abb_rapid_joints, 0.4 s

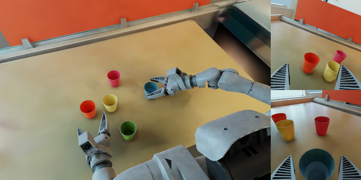R joints -70 -65 -20 -122 48 -28 19, 508 -73 78, 49 69 -53, 81 -58 1, 114. L joints 140 -18 -9 -166 -16 31 -11, 357 263 169, 93 1 -37, 13 -94 31, 119. Camera -57 209 903, 56 -20 -80, -34 -94 0
T_ROB_R: MoveAbsJ [-70.2,-64.7,-19.7,-122.1,47.8,-28.3,19.5], vmax, fine, tool0;
T_ROB_R: g_MoveTo 114.5;
T_ROB_L: MoveAbsJ [140.3,-17.8,-9.2,-166.3,-16.5,30.7,-11.3], vmax, fine, tool0;
T_ROB_L: g_MoveTo 119.0;

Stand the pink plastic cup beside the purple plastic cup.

T_ROB_R: MoveAbsJ [-69.2,-65.1,-18.7,-123.7,49.7,-30.6,18.8], vmax, fine, tool0;
T_ROB_R: g_MoveTo 120.0;
T_ROB_L: g_MoveTo 118.9;
